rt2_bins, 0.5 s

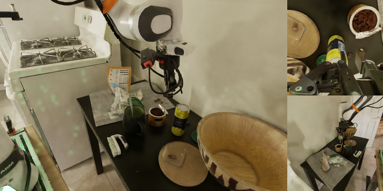R 551 -140 200, 10 -10 -99, 68 73 -1, 24. Camera 106 -430 512, 61 59 -53, 72 -70 4

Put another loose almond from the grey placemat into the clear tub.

0 161 163 111 127 127 159 187
